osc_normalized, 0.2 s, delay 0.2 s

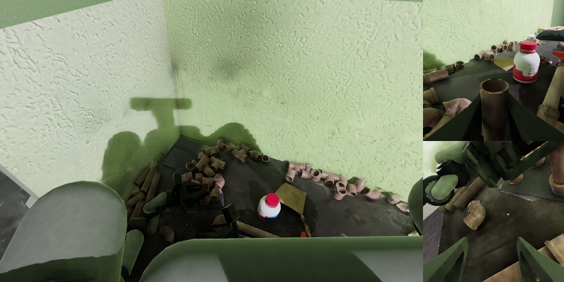R 281 83 67, 44 82 -36, 61 -57 -55, 54. L 414 83 97, 25 -97 0, -97 -25 -2, 25. Base. Camera 65 58 694, 70 0 -71, -1 -100 -1

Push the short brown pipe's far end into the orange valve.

[0.000, 0.000, 0.000, 0.000, 0.000, 0.000, -0.22, -0.019, -0.009, 0.019, 0.000, 0.000, 0.000, 1.00, 0.000, 0.000, 0.000]
